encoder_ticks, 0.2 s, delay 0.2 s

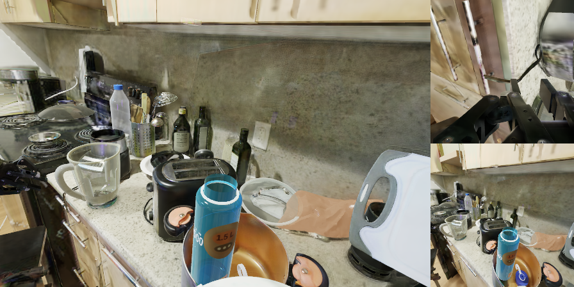R joints 47 6 35 -155 -90 129 -119, 194 376 208, 76 12 -64, 64 10 77, 30. Camera 367 -413 658, 50 77 -39, 86 -51 9
2583,2113,2441,280,1024,3520,699,30

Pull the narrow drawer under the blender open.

2598,2169,2444,274,920,3530,696,30
